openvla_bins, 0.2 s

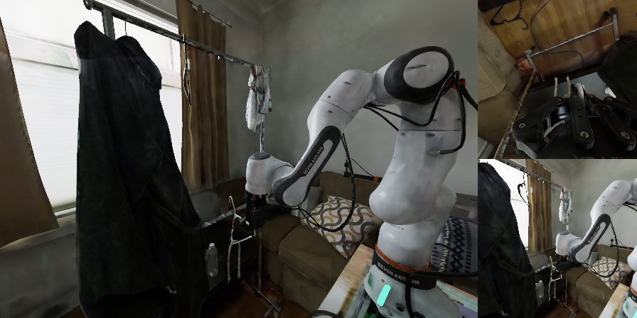R 58 308 663, -4 93 36, -92 10 -37, 6. Camera 862, 0 -98 -19

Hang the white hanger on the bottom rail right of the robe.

128 143 131 136 127 132 0
